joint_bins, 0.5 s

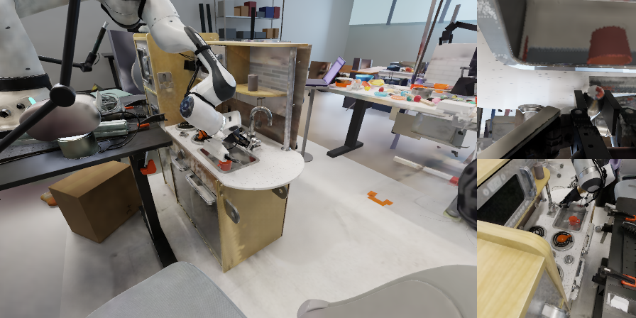R joints 1 74 -30 -90 140 133 -136, 664 -271 35, 75 8 -66, -11 99 -1, 20. Camera 186 -949 447, 46 74 -49, 85 -53 0

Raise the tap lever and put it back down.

132 116 126 123 121 133 134 0
